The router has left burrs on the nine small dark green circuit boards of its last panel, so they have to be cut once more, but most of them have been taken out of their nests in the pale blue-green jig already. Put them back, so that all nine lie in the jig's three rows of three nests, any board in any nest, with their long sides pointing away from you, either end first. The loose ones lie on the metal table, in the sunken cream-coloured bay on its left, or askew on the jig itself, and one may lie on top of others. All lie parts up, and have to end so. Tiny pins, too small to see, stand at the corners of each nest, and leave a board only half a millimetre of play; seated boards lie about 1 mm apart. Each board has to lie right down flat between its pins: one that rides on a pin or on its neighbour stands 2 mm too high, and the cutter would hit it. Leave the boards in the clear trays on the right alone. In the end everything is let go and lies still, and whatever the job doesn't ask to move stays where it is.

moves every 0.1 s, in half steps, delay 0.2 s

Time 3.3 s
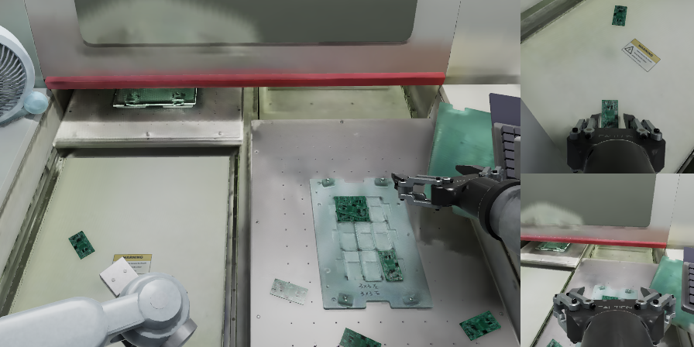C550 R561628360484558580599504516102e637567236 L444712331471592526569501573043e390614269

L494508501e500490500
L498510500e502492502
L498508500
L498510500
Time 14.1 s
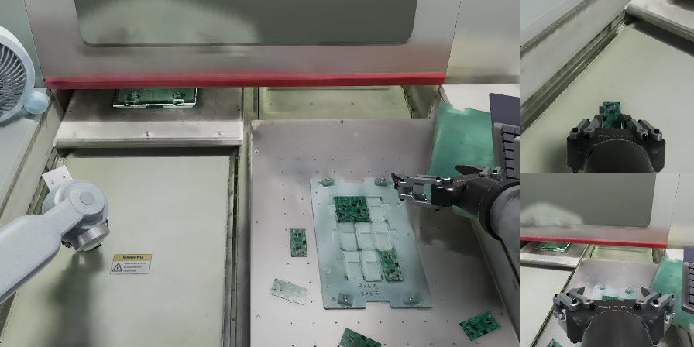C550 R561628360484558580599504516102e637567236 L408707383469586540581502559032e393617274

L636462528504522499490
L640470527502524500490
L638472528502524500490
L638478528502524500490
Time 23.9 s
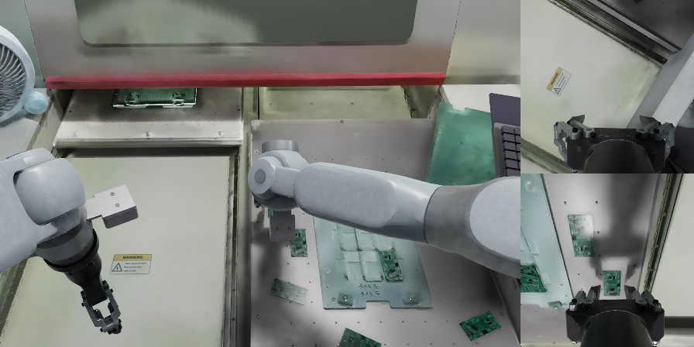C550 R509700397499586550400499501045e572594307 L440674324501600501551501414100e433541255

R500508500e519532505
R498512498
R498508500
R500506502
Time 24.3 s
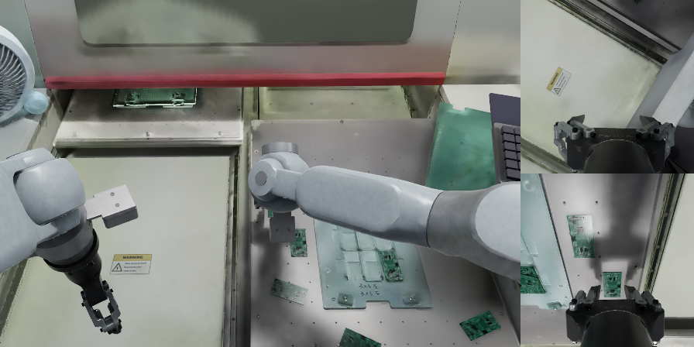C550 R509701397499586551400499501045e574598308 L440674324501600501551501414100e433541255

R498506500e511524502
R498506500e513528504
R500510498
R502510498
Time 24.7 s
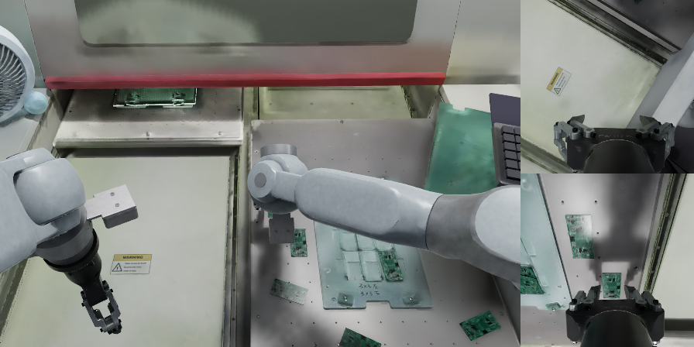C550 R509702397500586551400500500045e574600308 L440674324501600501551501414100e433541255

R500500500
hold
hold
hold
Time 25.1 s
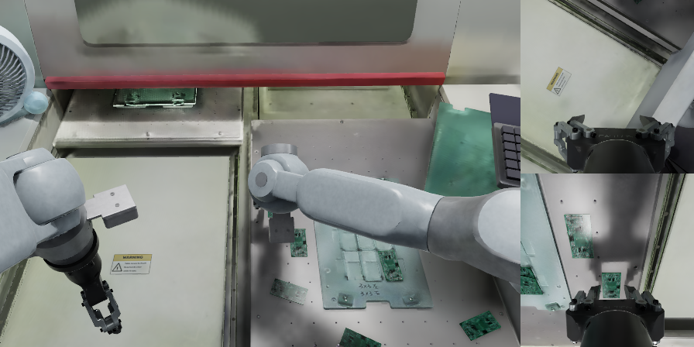C550 R509702397499586551400499500045e575602309 L440674324501600501551501414100e433541255

hold
R500502500502500500479
R500504500502500500479
R500504500500500500485
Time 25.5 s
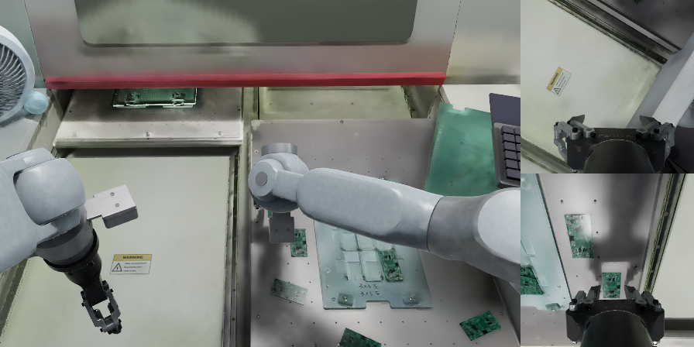C550 R509702397499586551400499500042e575602309 L440674324501600501551501414100e433541255

R502504500500500500492e504510501
R502504498500500500492e504510501
R500504498500500500492
R500504498
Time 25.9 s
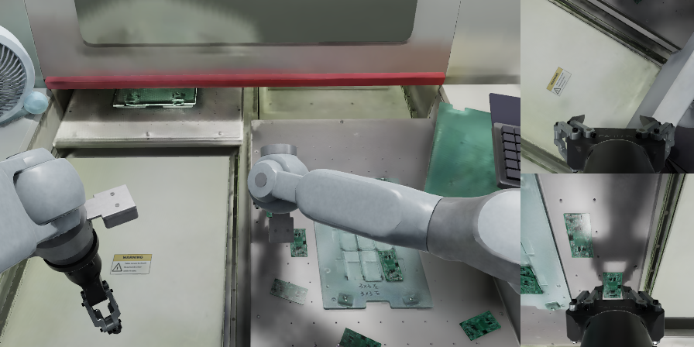C550 R509702398499586551400499500033e575602309 L440674324501600501551501414100e433541255

R502504498
R502504498
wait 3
R503490495
R509476494
R544458472496500501490
R578442457494500501490
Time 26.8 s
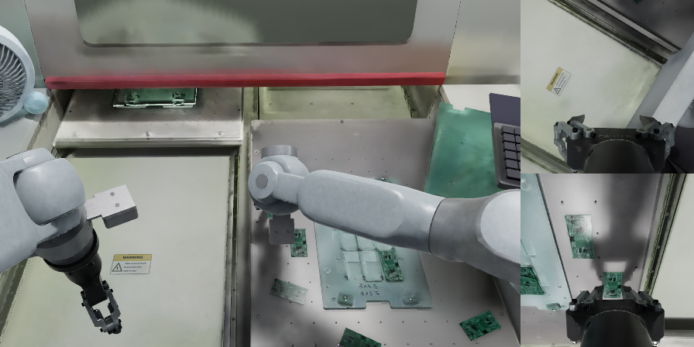C550 R509702397500586551400499500033e578602308 L440674324501600501551501414100e433541255

R602454444492500499490
R605472434492500501490
R610494429492500499490
R612504431490500500490
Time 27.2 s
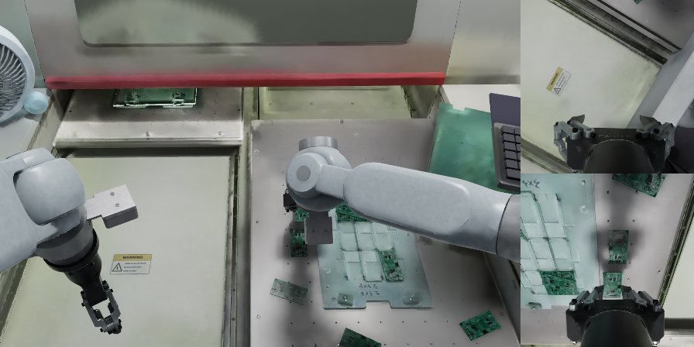C550 R526694387500588547400499501033e593595303 L440674324501600501551501414100e433541255

R579512450494498499490e562480459
R548516472498500500490e534484474
R516506487
R508496501
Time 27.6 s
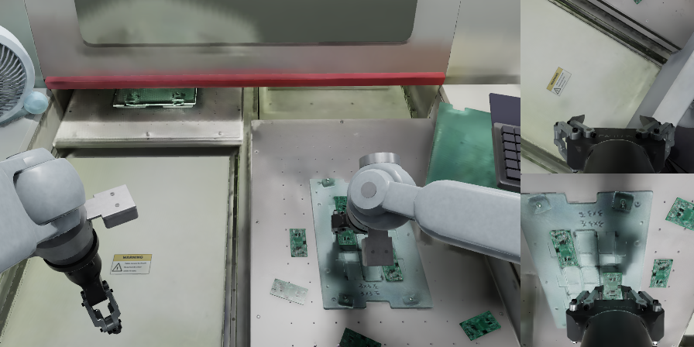C550 R545696376500591541400499502033e610592294 L440674324501600501551501414100e433541255

R499490508
R499492508
R499492506
R499492504
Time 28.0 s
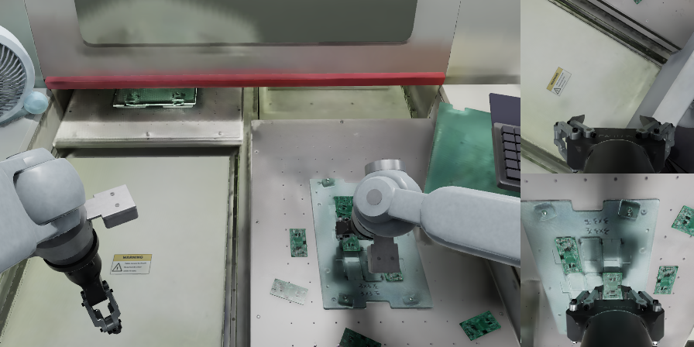C550 R547698373500592540400500502033e611591293 L440674324501600501551501414100e433541255

R499494504
hold
hold
hold
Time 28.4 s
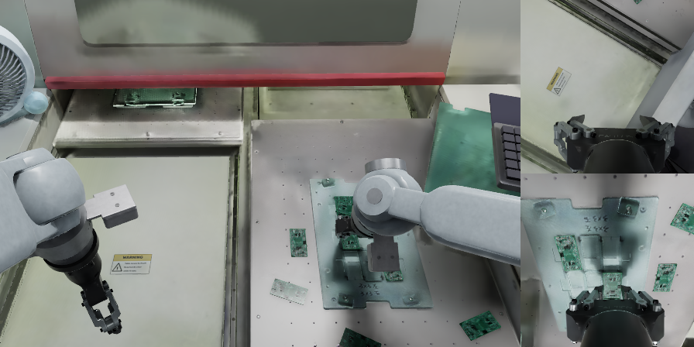C550 R547697374500591541400499502033e611591293 L440674324501600501551501414100e433541255

R500508502
R502516502
R502518500
R502516498
R500510500
R500506502
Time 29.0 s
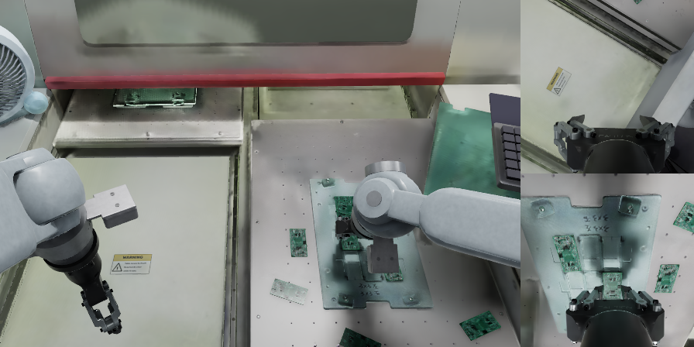C550 R547699375500591541400499502033e611592293 L440674324501600501551501414100e433541255

R501504504
R501504506
R501504508
R502504510
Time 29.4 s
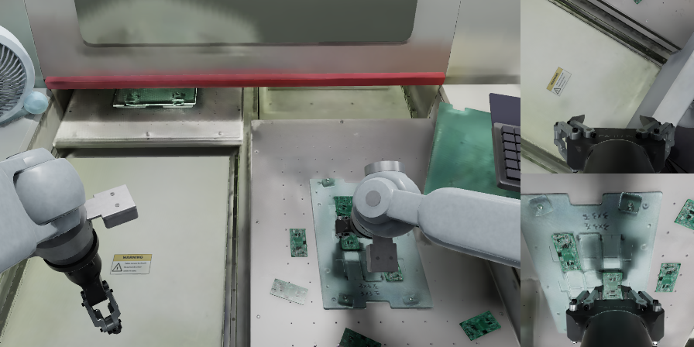C550 R547699376500591542400499502033e611592294 L440674324501600501551501414100e433541255

R501504506
R501504504
R501504504
R501502504
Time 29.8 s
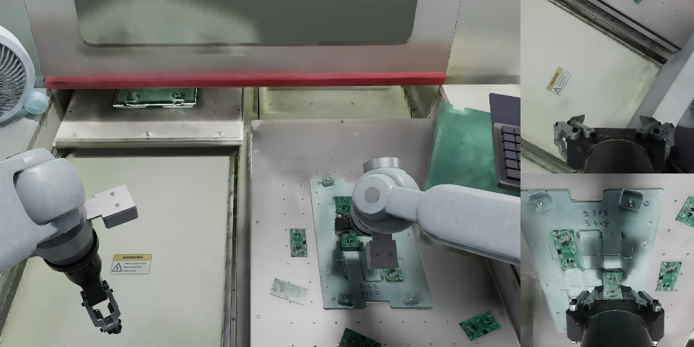C550 R547700376500591541400499501033e610592294 L440674324501600501551501414100e433541255

R501502504
R501502504
R501502504
R501502504
R500502502500500500514
R500500502500500500511
R500498500500500500508
hold
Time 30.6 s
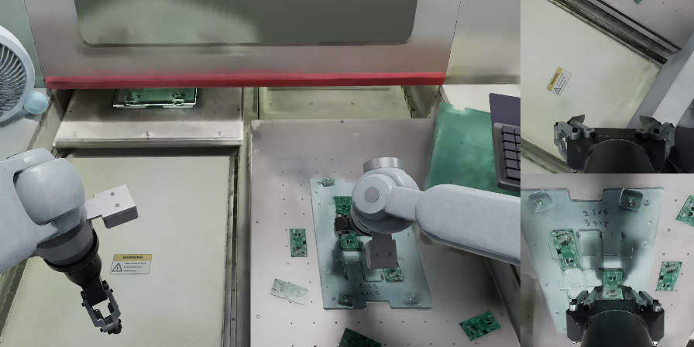C550 R547700377500591541400499501038e610592294 L440674324501600501551501414100e433541255

R498494488
R499490480
R501494469498498500478
R500500465498498500478
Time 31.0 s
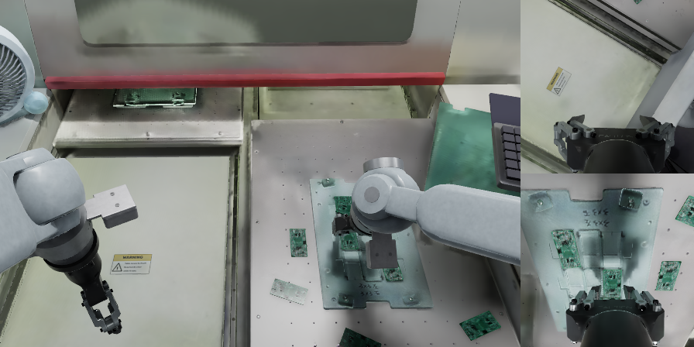C550 R547699376500591541400499501042e610592294 L440674324501600501551501414100e433541255

R500506476500500500484
R500510488500500500495
R501512496
R503516495
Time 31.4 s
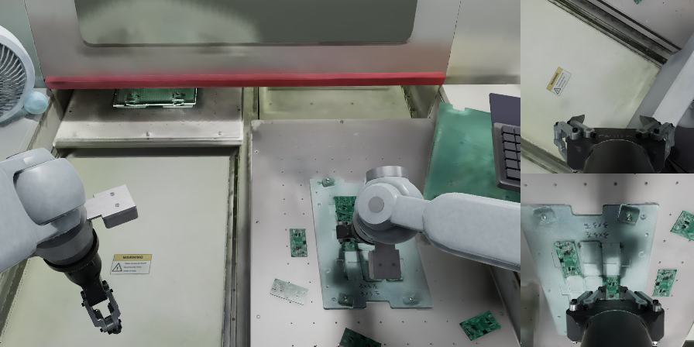C550 R547699372499591541400499501022e612591292 L440674324501600501551501414100e433541255

R502510498
R501506496
R503506495
R501506496
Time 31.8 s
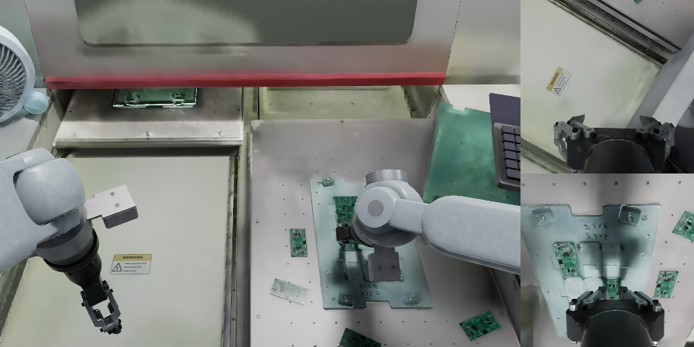C550 R547700372499591542400499501021e612592292 L440674324501600501551501414100e433541255

R501506496
R501506496
R501506496
R501506496
R503494493
R505484493
R531464477492494499525
R553446465488490498525
R576460457486490498519
R582486446484488499506
R566508457488492500500e532480458
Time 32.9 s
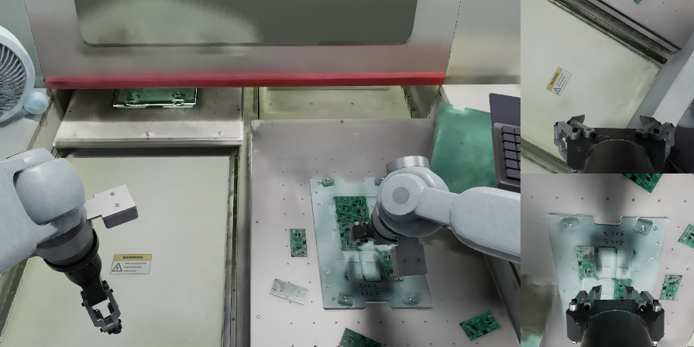C550 R555693366498594535400500496043e618588286 L440674324501600501551501414100e433541255

R538512473492494499500e511478478
R518506487
R506500497
hold
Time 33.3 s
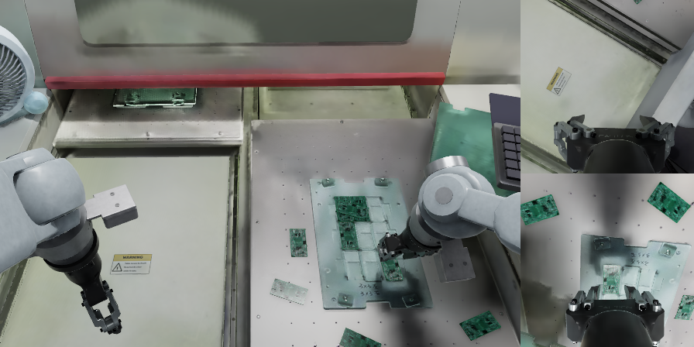C550 R565695359497596527400500491045e625585279 L440674324501600501551501414100e433541255

hold
hold
hold
hold
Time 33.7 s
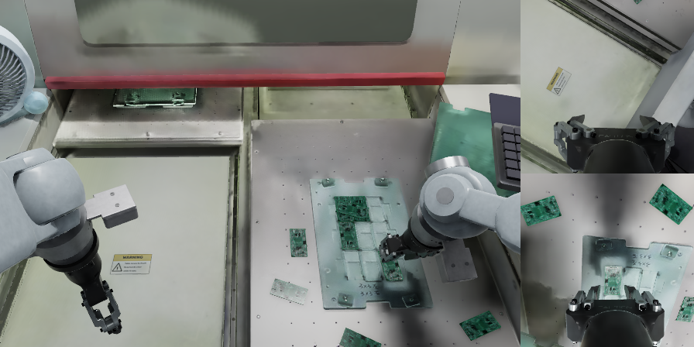C550 R566695358497596527400500490045e625585279 L440674324501600501551501414100e433541255

R496512501500506502500
R494524501500510502500
R496530499500506500500
R500528498e484494513
R502522500e485488509
R504514501
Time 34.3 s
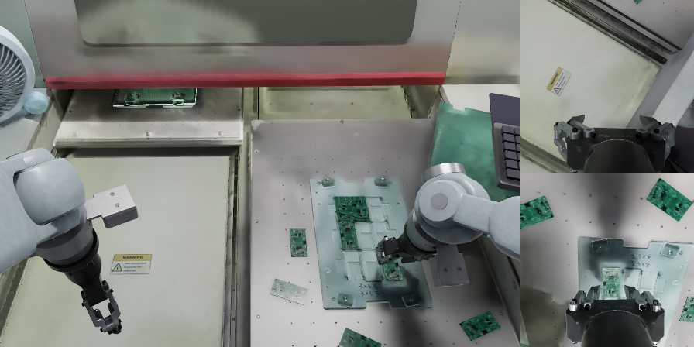C550 R565699358497596527400499494045e624586281 L440674324501600501551501414100e433541255

R503506504
hold
R500504500500500500479
R500504498500500500479
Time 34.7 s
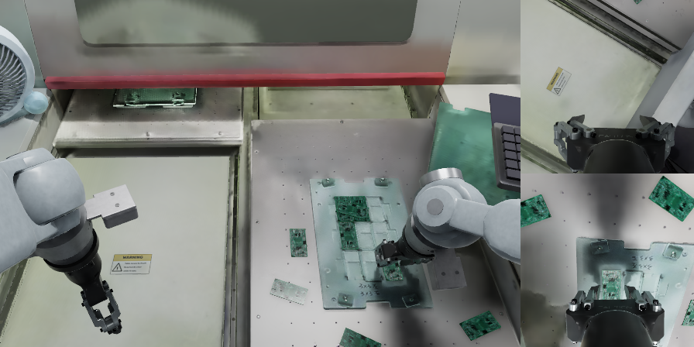C550 R565701359498596527400499494046e622585281 L440674324501600501551501414100e433541255

R504504497500500498484
R504504497498500498492
R504504497498502498492
R504504497498502500492
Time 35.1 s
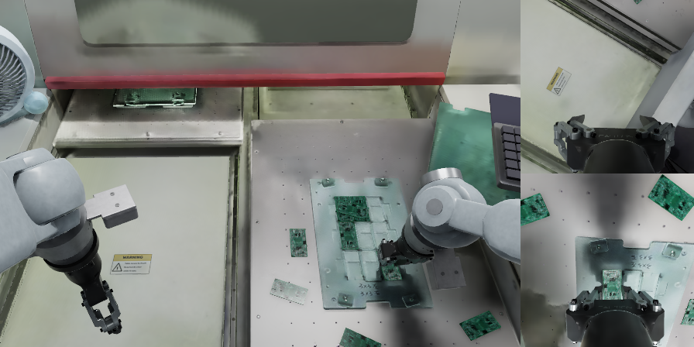C550 R565700359497596528400499494033e622585282 L440674324501600501551501414100e433541255

R503504495
R501504496
R501504496
R502504498
R502504498
R501504496
R501504496
R501504496
R501492496500500498468
R499480496
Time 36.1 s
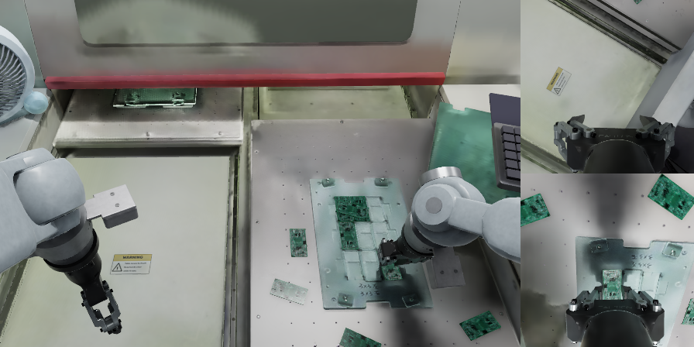C550 R565700359498596527400499495033e622585282 L440674324501600501551501414100e433541255

R469462495486504500490
R439450496476510502490
R445472511486508500490e429464538
R468508514492504501490e450484529
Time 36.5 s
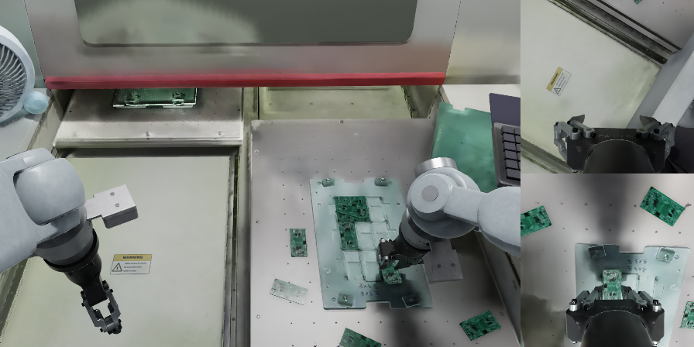C550 R564699356499598521400500497033e620583283 L440674324501600501551501414100e433541255

R490518504
R496504503
R496494503
R496494501
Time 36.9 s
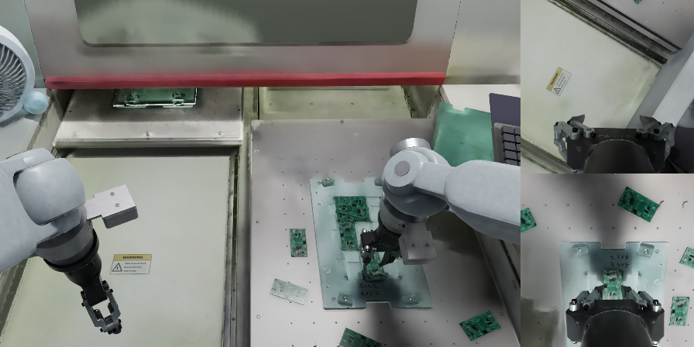C550 R557698357500599513400500500033e609579289 L440674324501600501551501414100e433541255

R496494501
R496494501
R496496501
R496498501
hold
R496506503
R497514505
R499518504
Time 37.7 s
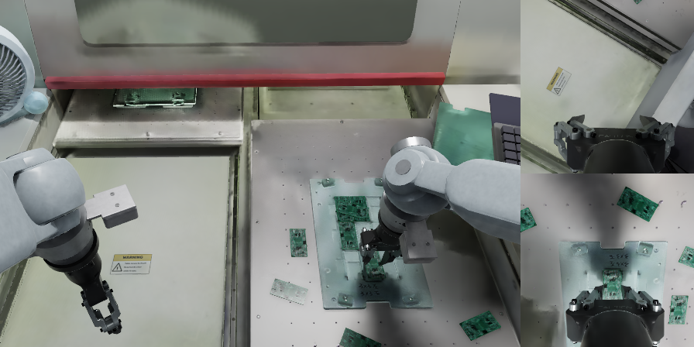C550 R556697357499599513400499501033e609579289 L440674324501600501551501414100e433541255

R501514504
R501508506
R501504506e485494507
R501504508e483492507
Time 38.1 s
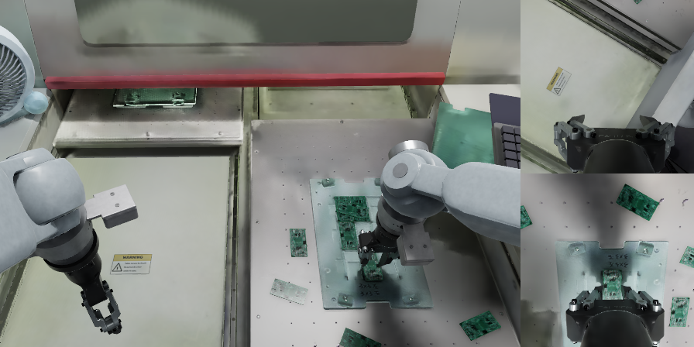C550 R556699358499599513400499500033e609580290 L440674324501600501551501414100e433541255

R506504509
R506502513
R505502517
R505502517
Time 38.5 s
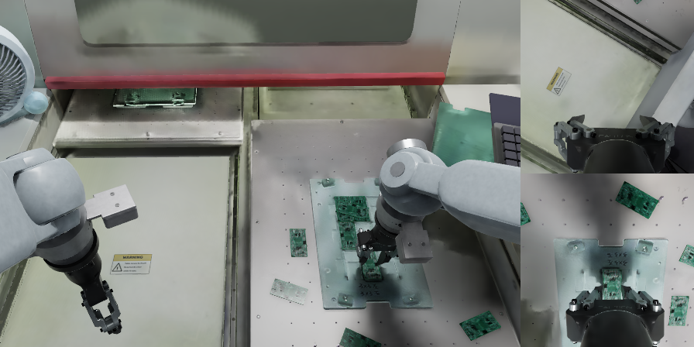C550 R555700358498599512400498500033e607579290 L440674324501600501551501414100e433541255

R505502515
R505500515
R505498515
R505498515
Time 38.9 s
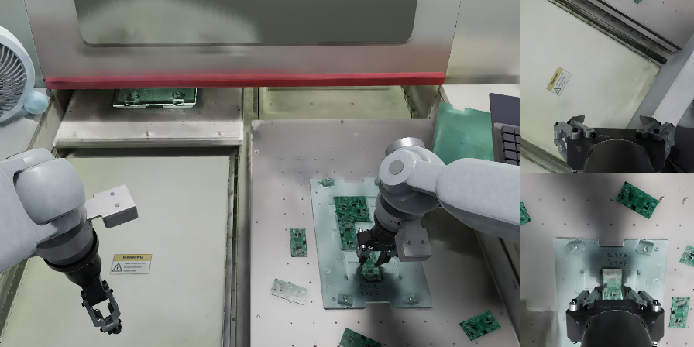C550 R555700358498599511400499499033e606579291 L440674324501600501551501414100e433541255

R505498515
R505498515
R505498515
R506494511
R505492507
R504484501496502499490
R505476493486502498490
R504484497489502498490
R505494507
R505502503
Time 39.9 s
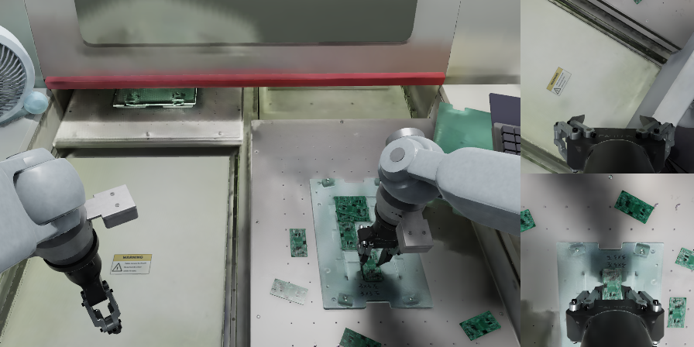C550 R555697357499600506400499500033e605578291 L440674324501600501551501414100e433541255

R504502501
R504502501
R504502501
hold
hold
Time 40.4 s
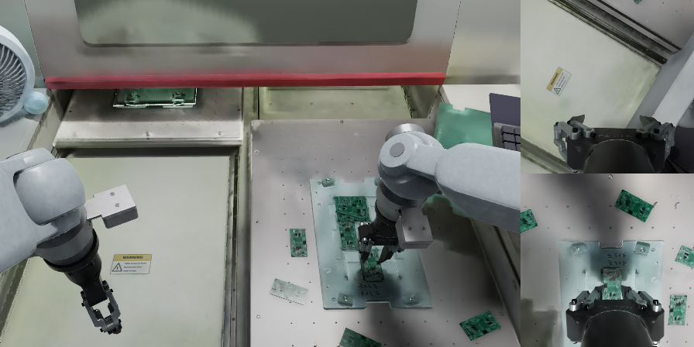C550 R556697358499600505400499501033e604578292 L440674324501600501551501414100e433541255

hold
R502508500
R504516497
R502518498
R500514498
R498508502
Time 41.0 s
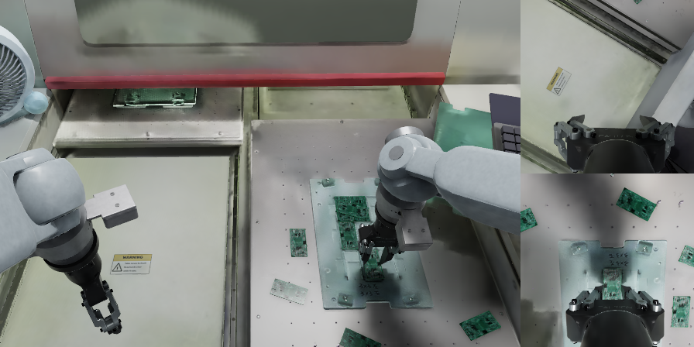C550 R556699358500600505400500501033e604579292 L440674324501600501551501414100e433541255

R499502504
R499502506
R499502508
R500500510
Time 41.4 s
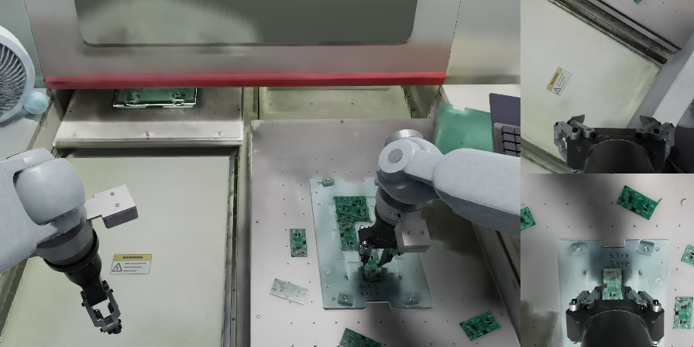C550 R556700358500600505400500501033e604580293 L440674324501600501551501414100e433541255

R498500514
R500500512e488494504
R502500510e492492501
R502498510
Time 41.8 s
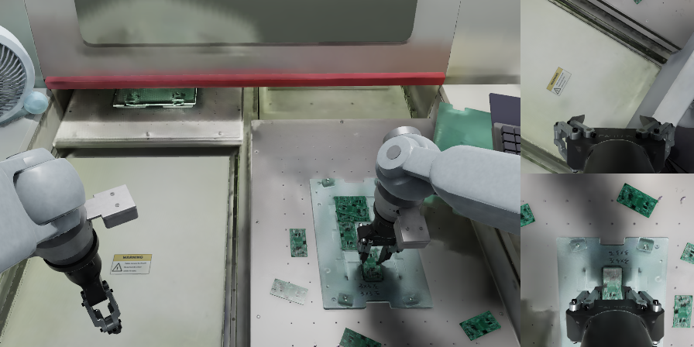C550 R556700359499600504400499500033e603580293 L440674324501600501551501414100e433541255

R502498510
R501498508
R502498510
R502498510
R502498510
R501498506504500499514
R498500502504500499511
R498500502502502502510
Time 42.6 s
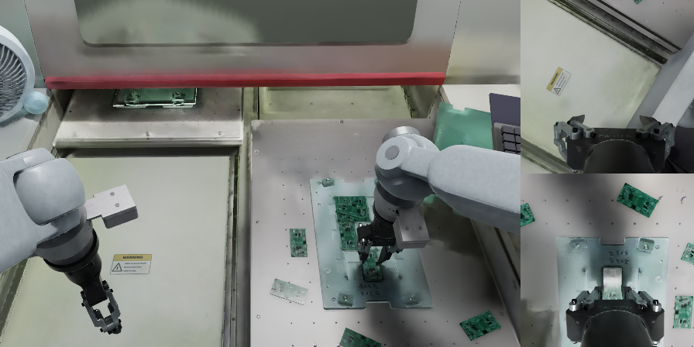C550 R556701359500600504400500500033e602579294 L440674324501600501551501414100e433541255

R500498498
R500494490
R499490482
R499490472504500499478
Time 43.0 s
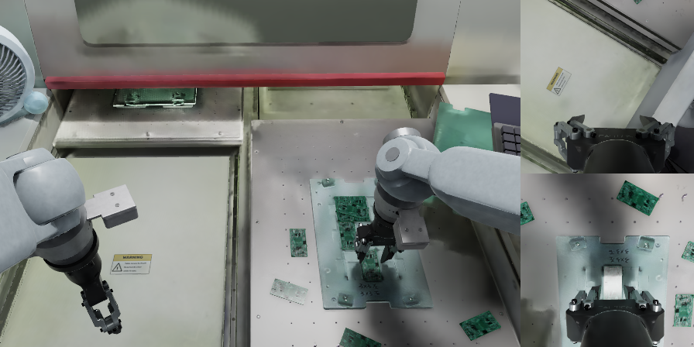C550 R556700360500600506400500501043e602579293 L440674324501600501551501414100e433541255

R498492466506500499477
R498500474502498500483e502482488
R498508490500498500495e492490499
R502510500
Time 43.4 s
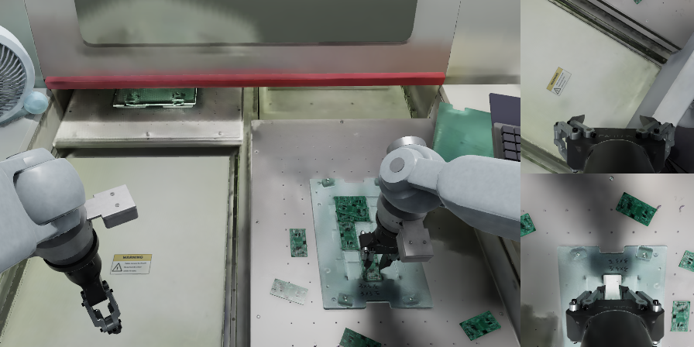C550 R556699355500600508400500501024e605576290 L440674324501600501551501414100e433541255

R500510500
R498508498
R498506498
R498506498
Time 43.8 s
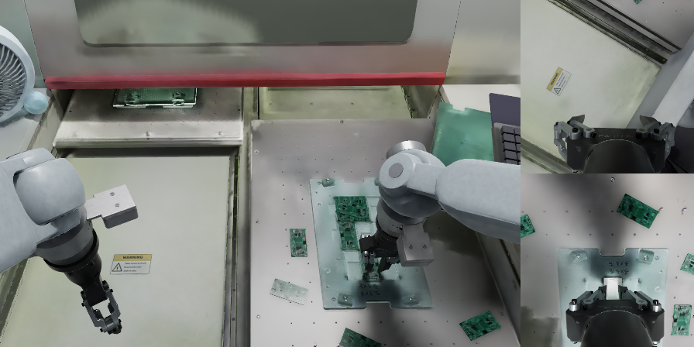C550 R556700354500600508400500500021e604576290 L440674324501600501551501414100e433541255

R500506498
R500506498
R498506498
R498506498
R500506498
R498502498
R498498498
R497494521
R497490543
R497490555508502501500
R497492553516502501500
R497502529510500500500
R497508507e488496504
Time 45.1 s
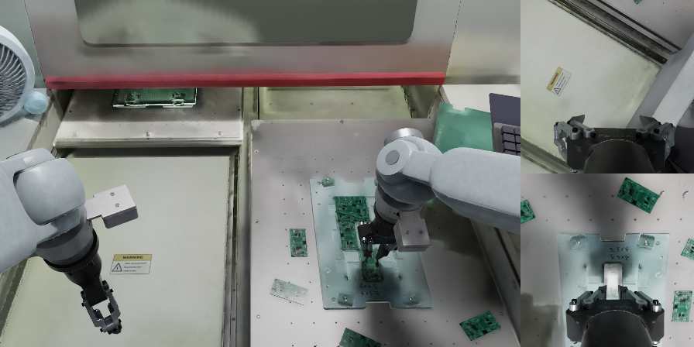C550 R556699362501599512400500501021e601576292 L440674324501600501551501414100e433541255

R496512501e487494504
R500510502
R500506502
R500506500
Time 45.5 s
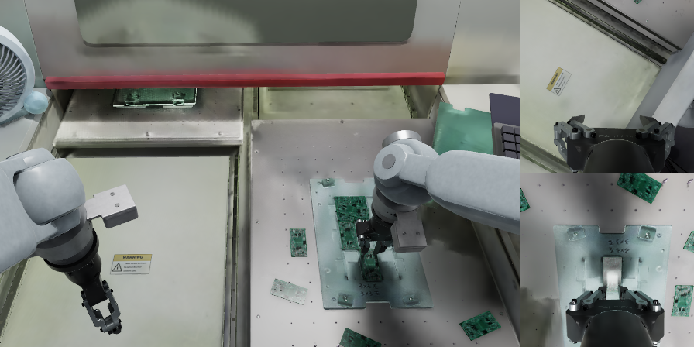C550 R556700364500599514400500501021e600576293 L440674324501600501551501414100e433541255

R500506500
R502506500
R502506498
R502506498
R502506498
R500506498
R500500498
R502496498
R500478490512500500526
R501462482524500500526
R497462472514498502519
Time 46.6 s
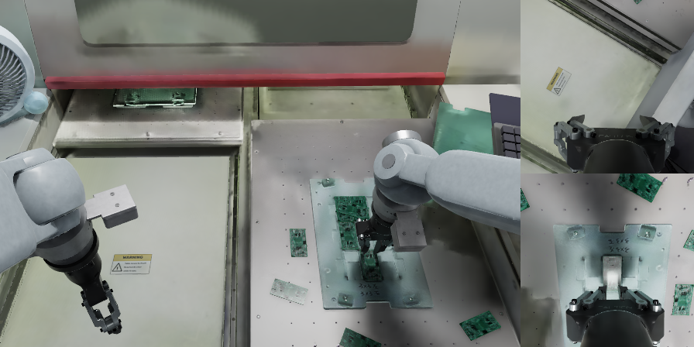C550 R556699365501599516400500501024e600576292 L440674324501600501551501414100e433541255

R496474466502498502506
R499486484e498480486
R499494494e493486495
hold
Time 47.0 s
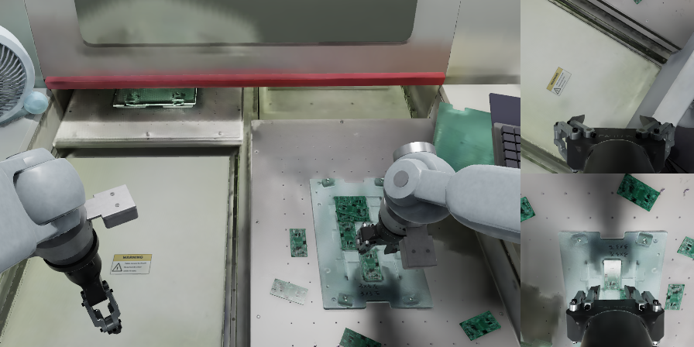C550 R556693361500597524400500501046e605570286 L440674324501600501551501414100e433541255

hold
hold
hold
R495516541500500500470
R494532584500500500470
